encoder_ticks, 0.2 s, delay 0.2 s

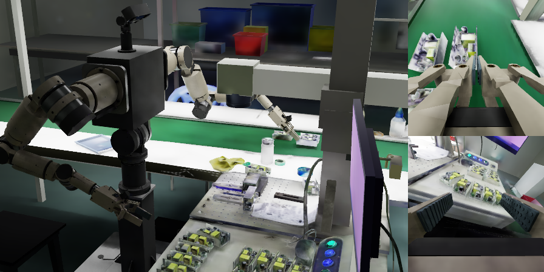R joints 47 -94 80 117 -56 -11 -151, 286 -453 77, 93 -1 -38, 10 -95 29, 76. L joints -98 -61 96 -97 -22 57 -10, 578 617 20, 71 0 -71, 0 -100 -1, 3. Camera 898 -1615 833, -32 88 -34, 94 34 0
2579,975,2956,3384,1413,1927,335,76,928,1351,3145,950,1794,2693,1931,3

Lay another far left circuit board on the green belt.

2579,975,2956,3384,1413,1927,335,76,931,1348,3145,957,1796,2684,1934,0
